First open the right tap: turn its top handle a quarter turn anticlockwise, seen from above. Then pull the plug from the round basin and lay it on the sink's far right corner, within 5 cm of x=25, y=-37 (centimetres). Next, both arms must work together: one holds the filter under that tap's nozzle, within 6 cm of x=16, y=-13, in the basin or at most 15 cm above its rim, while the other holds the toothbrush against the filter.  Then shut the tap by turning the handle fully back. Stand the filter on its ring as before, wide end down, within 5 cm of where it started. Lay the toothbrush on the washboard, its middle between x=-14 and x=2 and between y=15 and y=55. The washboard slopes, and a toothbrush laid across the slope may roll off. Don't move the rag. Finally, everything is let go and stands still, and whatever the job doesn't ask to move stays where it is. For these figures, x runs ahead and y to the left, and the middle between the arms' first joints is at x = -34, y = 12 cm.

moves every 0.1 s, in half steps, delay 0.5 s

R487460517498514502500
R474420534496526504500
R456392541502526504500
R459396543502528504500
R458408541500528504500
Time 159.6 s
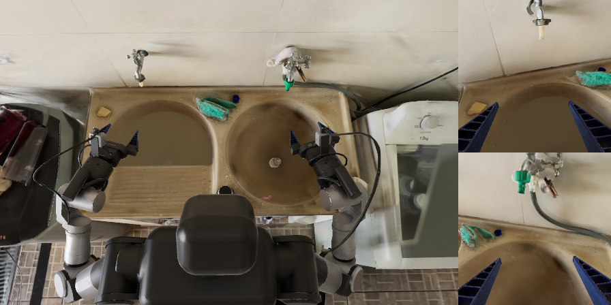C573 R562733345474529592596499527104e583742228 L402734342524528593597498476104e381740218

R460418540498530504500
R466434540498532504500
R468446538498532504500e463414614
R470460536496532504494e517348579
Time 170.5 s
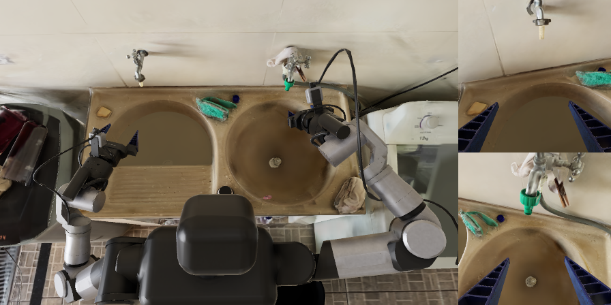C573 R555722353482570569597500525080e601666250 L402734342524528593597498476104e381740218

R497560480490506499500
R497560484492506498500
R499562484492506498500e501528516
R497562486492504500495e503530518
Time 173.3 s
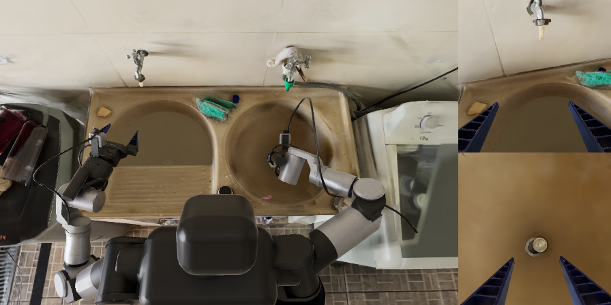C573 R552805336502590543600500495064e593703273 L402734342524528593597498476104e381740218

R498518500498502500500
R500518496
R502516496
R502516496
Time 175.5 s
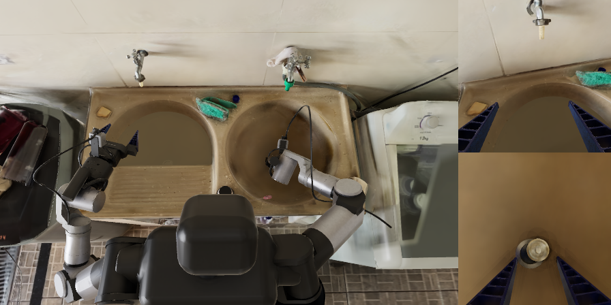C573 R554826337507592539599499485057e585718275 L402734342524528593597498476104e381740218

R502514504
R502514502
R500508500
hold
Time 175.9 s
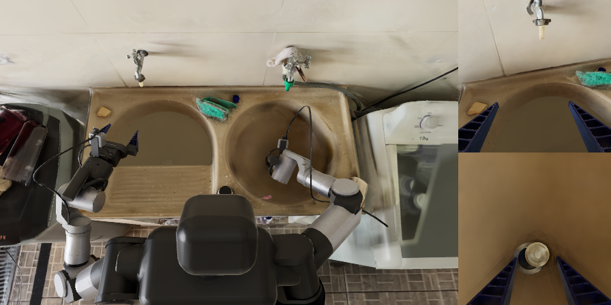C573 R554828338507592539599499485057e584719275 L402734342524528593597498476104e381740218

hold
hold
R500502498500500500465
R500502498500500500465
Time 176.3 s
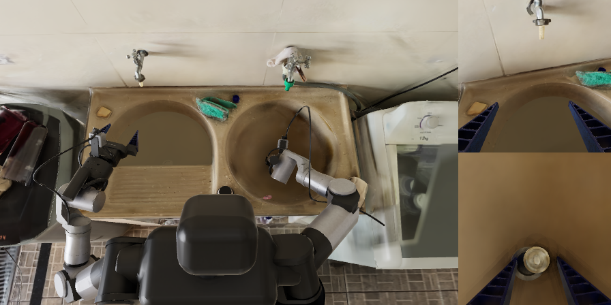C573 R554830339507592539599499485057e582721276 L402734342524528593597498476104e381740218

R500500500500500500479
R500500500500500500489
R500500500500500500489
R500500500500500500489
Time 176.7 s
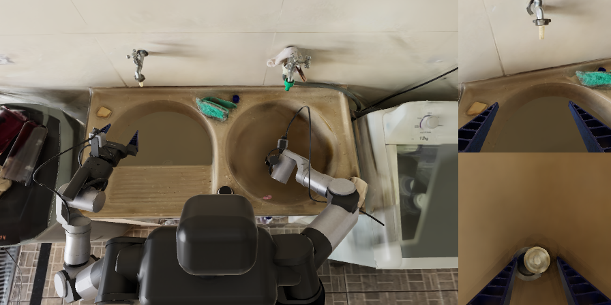C573 R554830338507592539599499485044e582721276 L402734342524528593597498476104e381740218

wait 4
R510454503
R519408509
R524382525
R518382527504500502490
R526386534506504500490
R529390540506504500490e523454487
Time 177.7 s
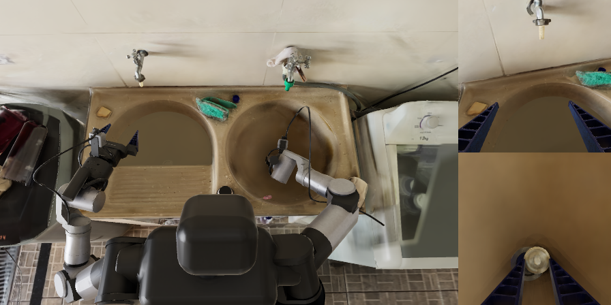C573 R555828337507592538599499484034e584717276 L402734342524528593597498476104e381740218

R531392546508504500490e519462487
R535396550510508499490
R543402555510508499490
R550404561510508499490
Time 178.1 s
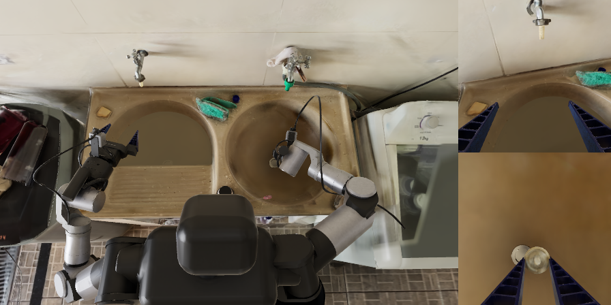C573 R561805342508592539598499483034e591705274 L402734342524528593597498476104e381740218

R560422560510510497490
R558438559508508498490
R553458547506506498490
R545466541506506500490
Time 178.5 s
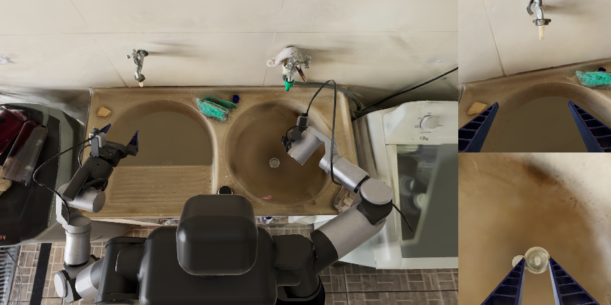C573 R568784351509590543598500479034e594697273 L402734342524528593597498476104e381740218

R540476538504504500490
R542474539506504500490
R542476539506506500490
R542476539506506500490
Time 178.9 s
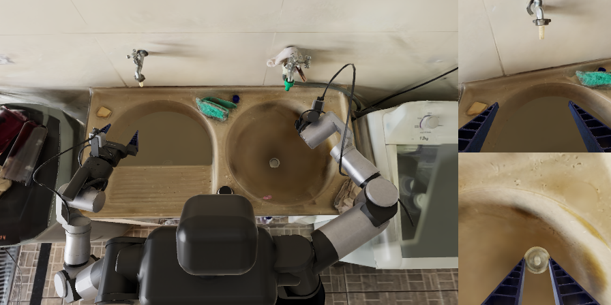C573 R580772362514587547597499474034e594692274 L402734342524528593597498476104e381740218

R540476540504504500490
R542476537504504500490
R542488537506506500490e479518521
R544502537504506500490e475524524
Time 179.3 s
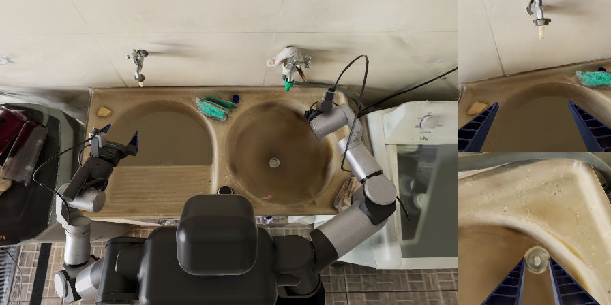C573 R589768369515586549596499471034e592692276 L402734342524528593597498476104e381740218

R532526524
R521530515
R511528509
R506516504
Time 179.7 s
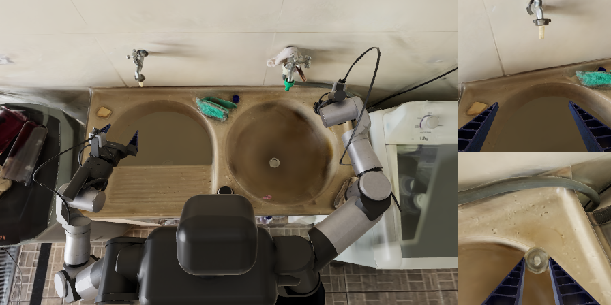C573 R597764377517584551595499469034e588694280 L402734342524528593597498476104e381740218

R504514502
R504516504
R502516502
R502512502
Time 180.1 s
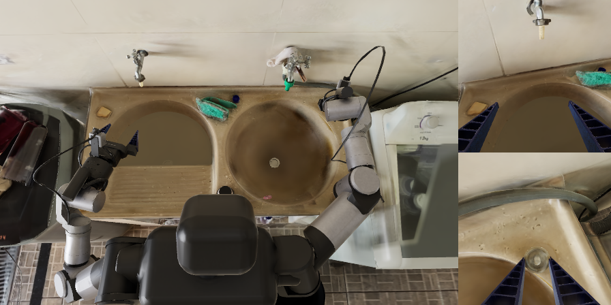C573 R602770381518584551595499468034e584698283 L402734342524528593597498476104e381740218

R504512502
R504514502
R502512502
R500508502
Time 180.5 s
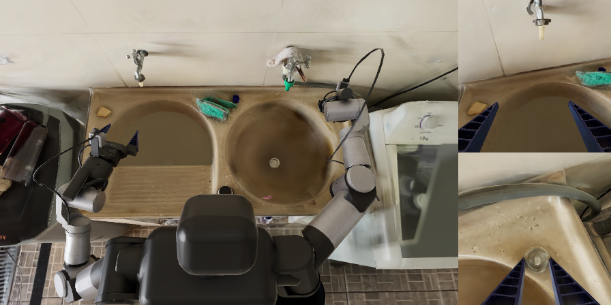C573 R602774381518584551595500468034e583700284 L402734342524528593597498476104e381740218

hold
hold
hold
hold
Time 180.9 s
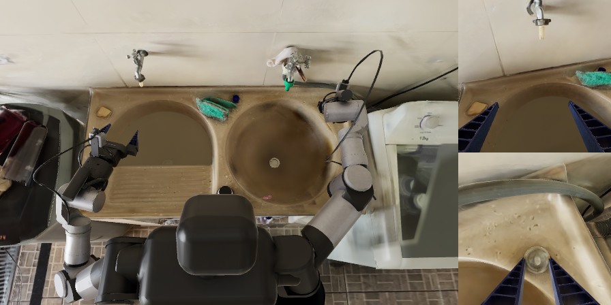C573 R603776381518584551595499468034e581701285 L402734342524528593597498476104e381740218

R500500500502500500522
R500500500502500500522
R502498500500500500515
hold
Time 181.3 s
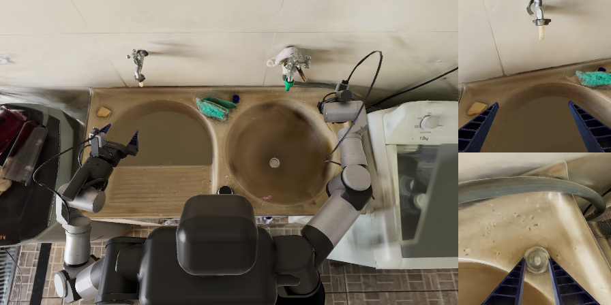C573 R603777382518584551595499468034e581702285 L402734342524528593597498476104e381740218

hold
hold
hold
R484468471498496500500
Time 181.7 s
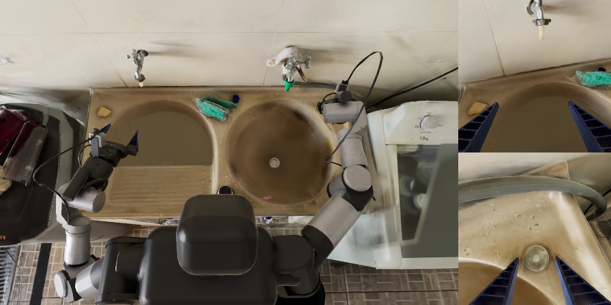C573 R603777382518584551595500468055e582702285 L402734342524528593597498476104e381740218

R468434440496492500500
R460432432494486498500
R452448435492484500500
R459464444492486502500
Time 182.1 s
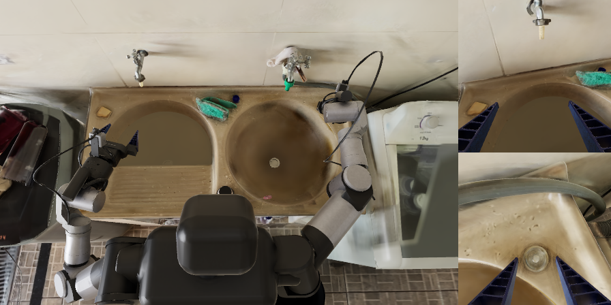C573 R603777382518584551595500467055e584700283 L402734342524528593597498476104e381740218

R467476454494488500500
R467486454492486500500
R467490454490484501500
R469492454492484500500
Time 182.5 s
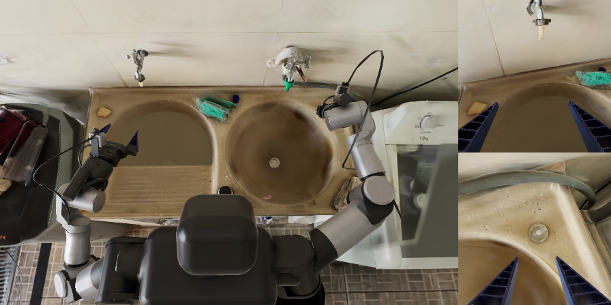C573 R595764369514586549596500474055e593692274 L402734342524528593597498476104e381740218

R467492454492484500500
R467492452490486501500
R467492454490486501500
R467492454492484500500
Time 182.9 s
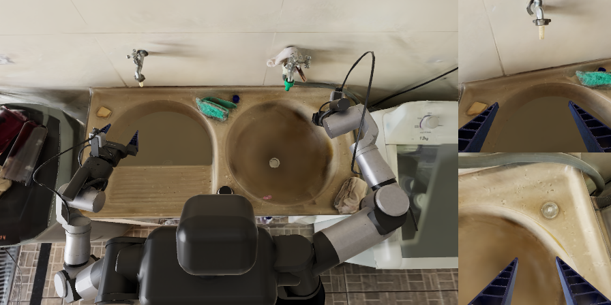C573 R589760359508589545599499483055e597687268 L402734342524528593597498476104e381740218

R467492454492484500500
R465492456492484498500e507498486
R463492458492484498500e505500490
R460494460494484500500
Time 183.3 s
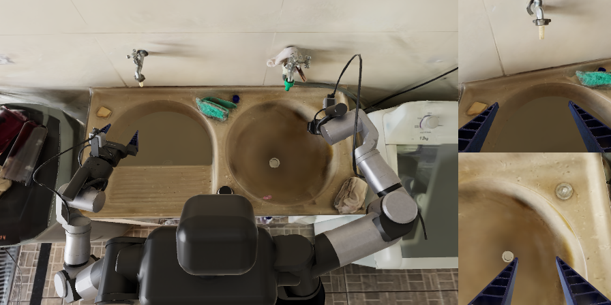C573 R581759349503592540600499494055e600684264 L402734342524528593597498476104e381740218

R460496460494486500500
R458496463494486498500
R456496465496486498500
R452496467498486500500
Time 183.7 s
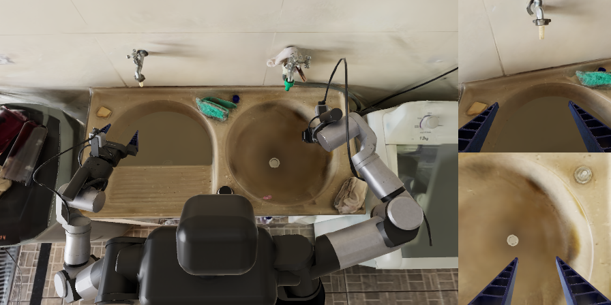C573 R574757340499594534600499506055e601682261 L402734342524528593597498476104e381740218

R452496467496486500500
R452496471496484498506
R448498473498484498506
R448500473500486500505
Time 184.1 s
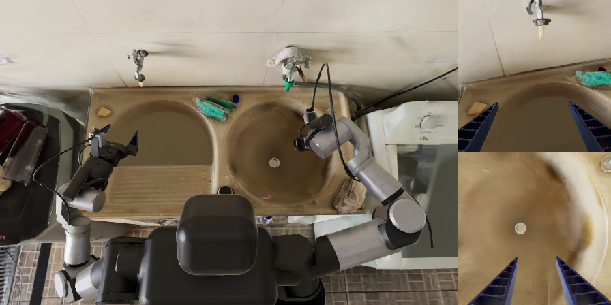C573 R565756332496595530599499516055e601681261 L402734342524528593597498476104e381740218

R450500473498486500500
R450498473498486498500
R448498473498486498500
R448500473498486498500
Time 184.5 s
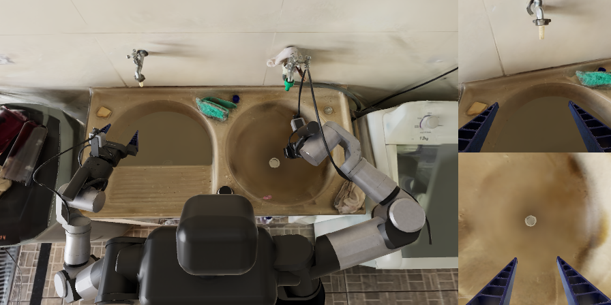C573 R555756326494596527597499526061e600681262 L402734342524528593597498476104e381740218

R450500473498486498500
R450500473498484498506e486524527
R452500473500486498506e484526529
R450500473500486500505
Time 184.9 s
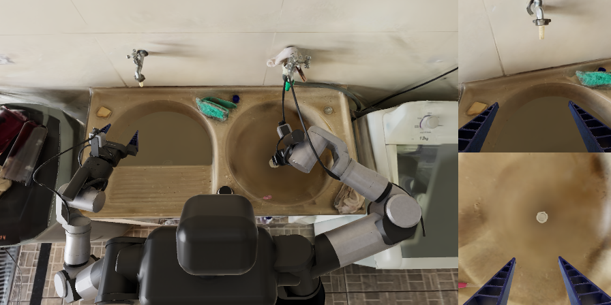C573 R545756320492596525594499535063e599683266 L402734342524528593597498476104e381740218

R450500473498486500500
R450498473498486498500
R450500471498486498500
R450500471498486498500
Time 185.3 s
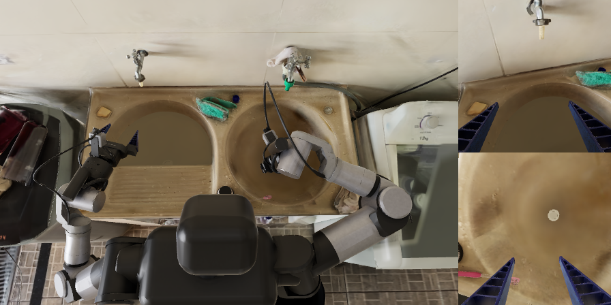C573 R534756314491597523590499544068e595686271 L402734342524528593597498476104e381740218

R452500473498486498500
R450500473498484498506
R450500471498484498506
R450500471498486498505
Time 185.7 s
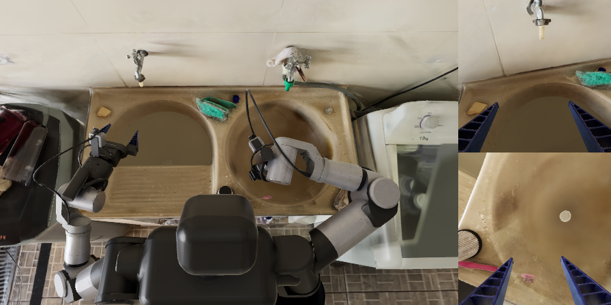C573 R524756308489597520585499552070e590690278 L402734342524528593597498476104e381740218

R452500471498486498500e458486533
R452502471498486498500e456480531
R452500473498486498500
R454500475498486498500
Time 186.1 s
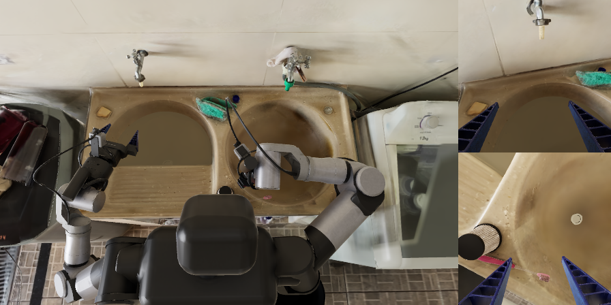C573 R513756302488598518579499561075e582691286 L402734342524528593597498476104e381740218

R463500480498490498500
R471502484498492498500e469482514
R485500491e486476507
R490500495500496500505
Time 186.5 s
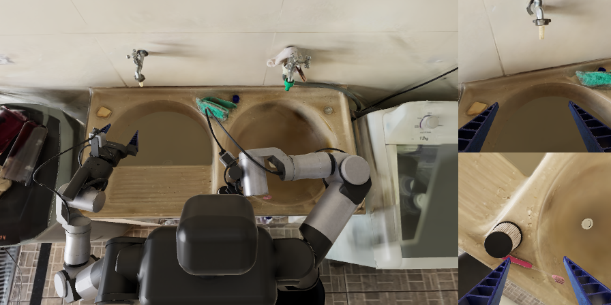C573 R503756296487598515573500568077e573690292 L402734342524528593597498476104e381740218

R486502493500496500505
R483502491
R486500495500498500500
R490500497500496498500e486482505
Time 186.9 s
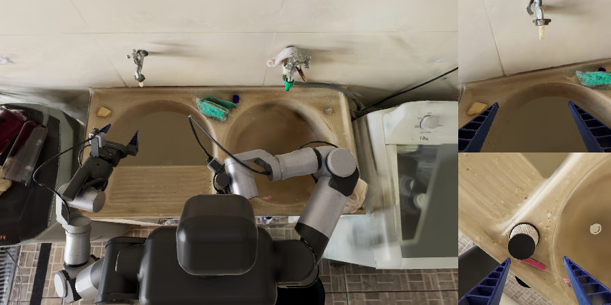C573 R497756292487598513569500573077e566689296 L402734342524528593597498476104e381740218

R490500497e486480505
R488500495500496500500
R492500494
hold
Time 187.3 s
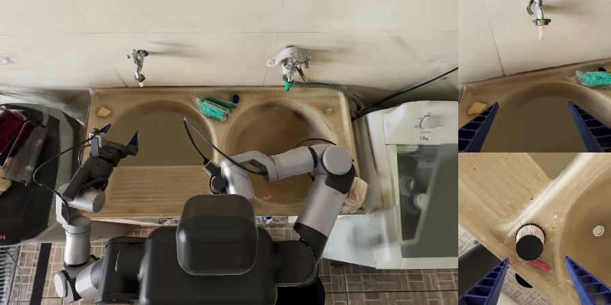C573 R494756291486598512567500574082e563688297 L402734342524528593597498476104e381740218

hold
hold
hold
R504520494
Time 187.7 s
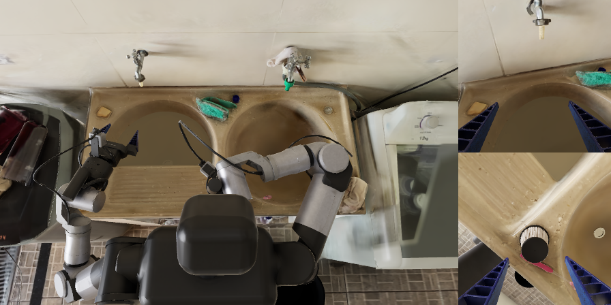C573 R492756290486598512565500576082e561687298 L402734342524528593597498476104e381740218

R509538487
R509544489
R504538496
R500532498
R500518498
R500514500
R498516504
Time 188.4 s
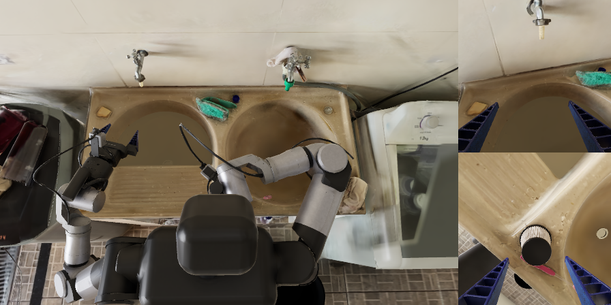C573 R493762289486598512565500576082e561689298 L402734342524528593597498476104e381740218

R498516502
R498514502
R498516502
R498516502
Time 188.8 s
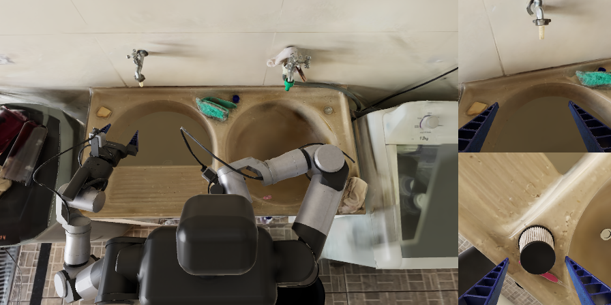C573 R493766288486598512565500576082e561692298 L402734342524528593597498476104e381740218

R500512500
R500506500
hold
hold
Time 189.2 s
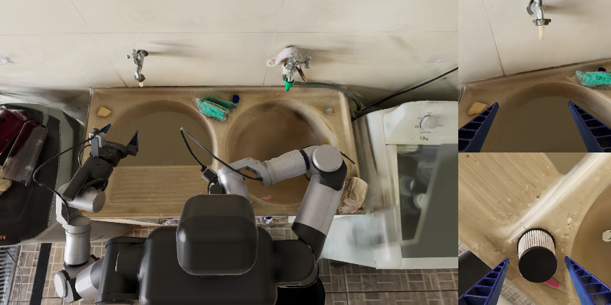C573 R492769289486598512565500576082e561694298 L402734342524528593597498476104e381740218

hold
R500502502500500500460
R500502502500500500460
R500500500500500500473
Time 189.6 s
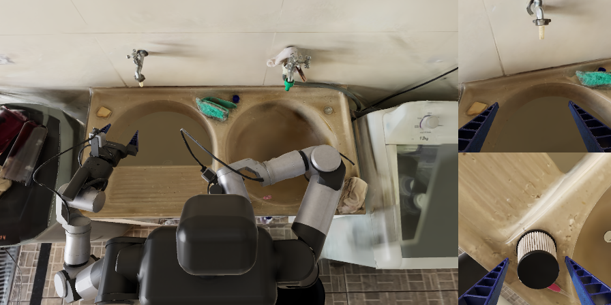C573 R492771289487598511565500576082e561695298 L402734342524528593597498476104e381740218

R500500500500500500482
R500500500500500500482
R500500500500500500482
R503472510 L514504493494506504495
R505444522502500502490 L529510486489514509495
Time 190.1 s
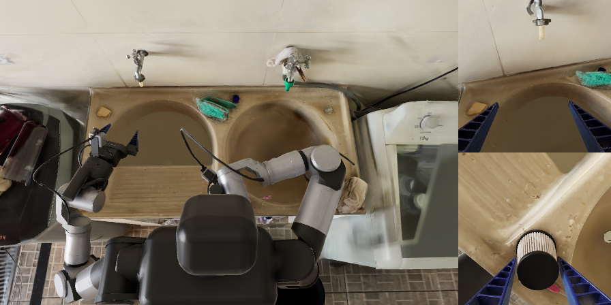C573 R492771289486598512565500576059e561695298 L402734342524528593597498476104e381740218

R504428534506502506490 L537508484489516511500
R503458520 L522504493494510506500
R514482527506500506490 L531506488491514509494
R528490538509500509490 L545514479483520515494
R535492546511502513490 L555514477483524517492
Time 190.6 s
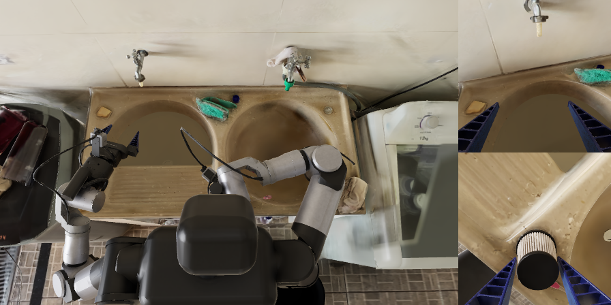C573 R493766290486598511565500576059e562693297 L404736341527533591596499472100e379738219

R537496544513500513490 L555514477483524517495
R537496542513500513490 L553514477481524517492
R537496542511500513490 L553514477481524517494
R537498544511502511490e557506448 L553514477483524517492
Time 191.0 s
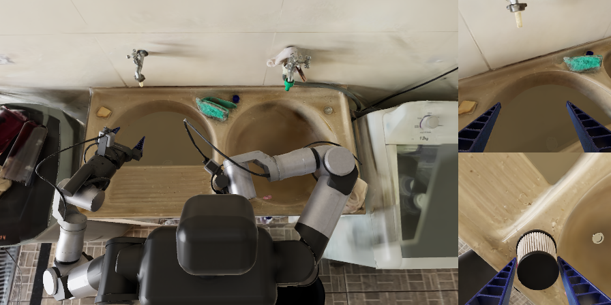C573 R496760297481597516565500576059e570688294 L411738338534543584592504461094e374732222

R537498544511502511490e553506447 L553514477483524515494
R535496542511502513490 L553514477481524515491
R539496546511502513490 L551516477481524517494
R539498546511502513490 L551514477483524517492
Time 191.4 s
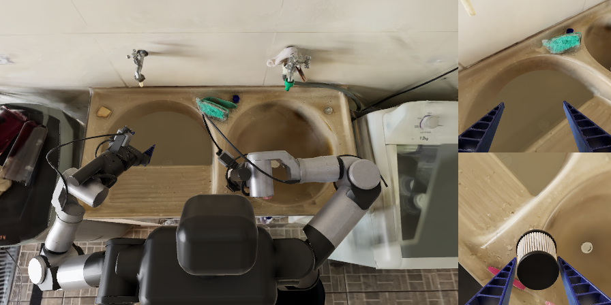C573 R503759306472593524565500576059e584688284 L422741333541558570583508445084e368724231

R539498546511504513490 L551514477481524517494
R539496546511502511490 L551514479481524517492
R539496548511502511490 L549514479483524517494
R539496548511502513490 L551514477483524515492
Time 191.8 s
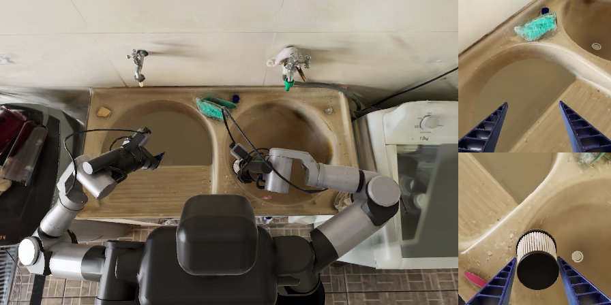C573 R510758315463588531564500576059e594687273 L433745327544572554571509430074e366716244

R541498546511502513490 L553514477483522515494
R541498548511504513490 L553514477485520513492
R541498546511502511490 L551512475485520513494
R543498545511502511490 L548512473487516511493
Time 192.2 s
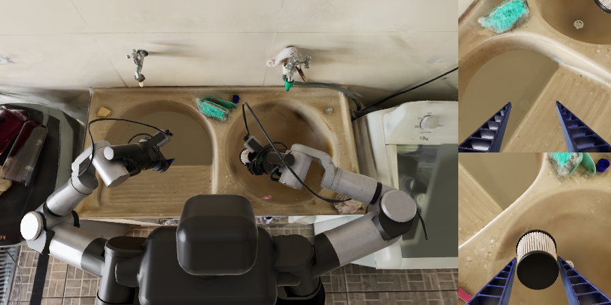C573 R518758324455581538565500576059e600684264 L444748322542584535557506418064e369711260

R543500547509504513490 L548512473489514511495e539478546
R543500547511504513490 L548514471491512509500e534472540
R543496549511502511490 L546514473493512508500
R541496548511502511490 L548514469492510506500
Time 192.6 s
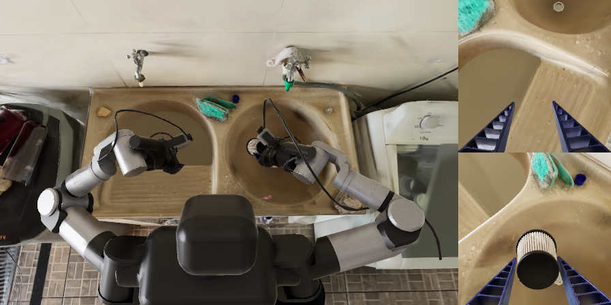C573 R525757334447572545564500577059e602683258 L454751317538591518543500410054e378710274

R541496550511504513490 L546512469494508504500
R541498548511504513490 L546512469496506504494e532480526
R541496548511502513490e502566492 L546512467496506504494e532474526
R541496546511502513490e496578494 L544512467498506504495
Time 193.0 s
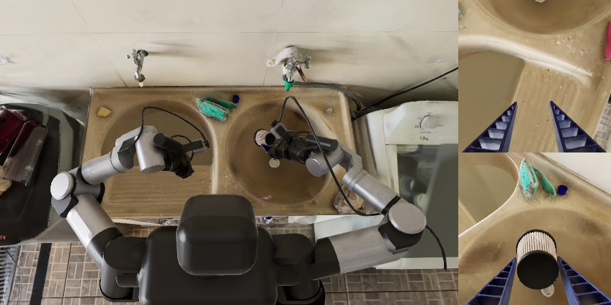C573 R533757343441564550565500576059e603685255 L464754311533594508534496406050e387707283

R543494547511504513490 L546514467496506504500
R526494530506504508490 L546512467496506504500
R511494511 L546512469498504504500e543488521
R500496502e496526494 L546512469498506504500e543482519
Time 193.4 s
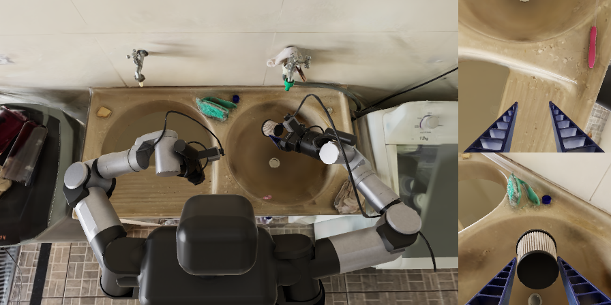C573 R540756352436554554564500576059e604693255 L474756304530595503531494405044e395707289

Re496534494 L544514469496506504500
R500494502 L544514467496504502494
R502494502 L546512469496504502494
L542510471496506504495
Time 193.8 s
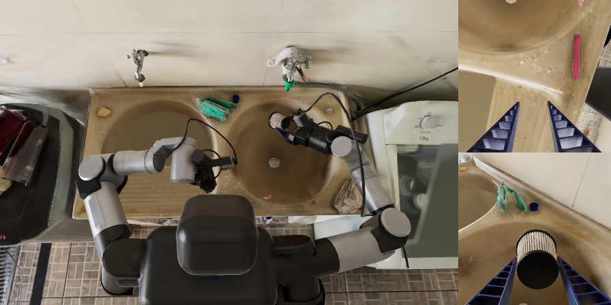C573 R545756358434547558566500575059e603703254 L484759297528596500528492404042e405706293

Re494532496 L535510478498504504500e541486510
Re492536494 L527510482e531482508
L513506491500502502500
L511504491
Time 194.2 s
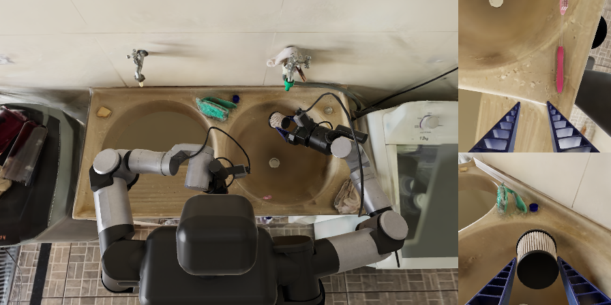C573 R545756358434547558566500575059e602706253 L494762290526596496525490404037e414705296

L515504491498502502500
Re492528496 L515504491
Re490530497 L512504493
L509504491
